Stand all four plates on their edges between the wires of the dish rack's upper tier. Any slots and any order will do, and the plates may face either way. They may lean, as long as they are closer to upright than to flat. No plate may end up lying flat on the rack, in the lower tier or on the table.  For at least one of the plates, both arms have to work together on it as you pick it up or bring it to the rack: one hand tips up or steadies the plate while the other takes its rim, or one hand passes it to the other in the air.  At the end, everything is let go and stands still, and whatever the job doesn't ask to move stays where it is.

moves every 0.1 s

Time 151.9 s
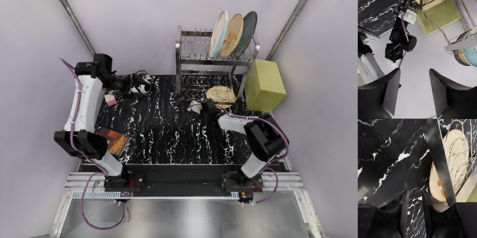C559 R546697380493566575542434562021 L464629364569568525510457590047

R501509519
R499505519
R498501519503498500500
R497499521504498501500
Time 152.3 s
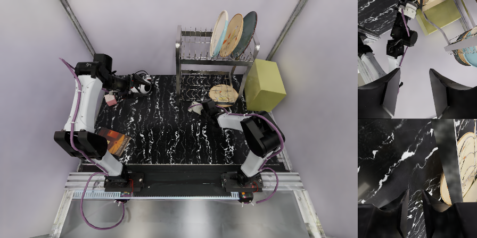C559 R548703382494569572540436565021 L464629364569568525510457590047

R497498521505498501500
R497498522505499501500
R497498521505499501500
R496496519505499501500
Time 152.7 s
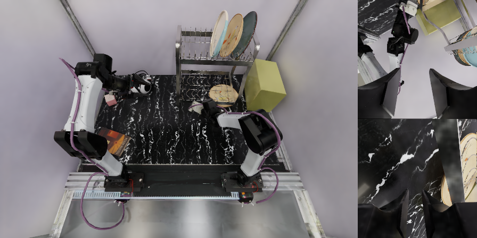C559 R548705383494569572540436565021 L464629364569568525510457590047

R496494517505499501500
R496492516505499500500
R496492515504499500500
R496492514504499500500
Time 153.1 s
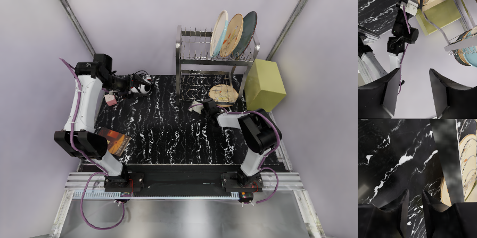C559 R548705385493569573540435565021 L464629364569568525510457590047

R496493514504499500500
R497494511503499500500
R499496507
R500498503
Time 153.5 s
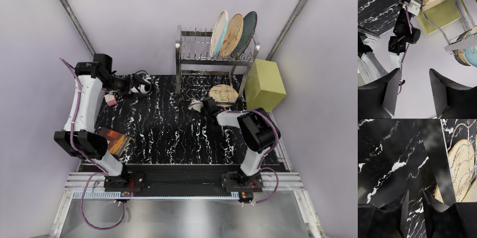C559 R547703388493566574540434563021 L464629364569568525510457590047

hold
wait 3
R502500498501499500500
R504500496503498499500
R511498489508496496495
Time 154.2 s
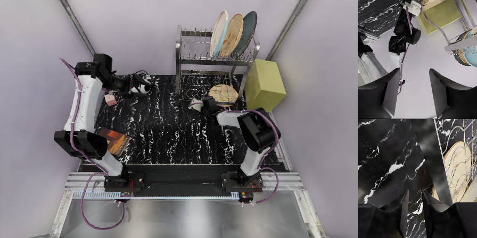C559 R547703389492565576539432562021 L464629364569568525510457590047

R518499481512495494495
R525497474516493491495
R526485479522492491500
R524475489527491492500
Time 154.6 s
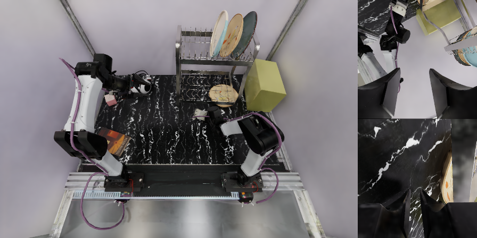C559 R554708380491559580528424559015 L464629364569568525510457590047

R522472496529491492500
R517474506526492493500
R513479513523492494500
R509489519516494496500
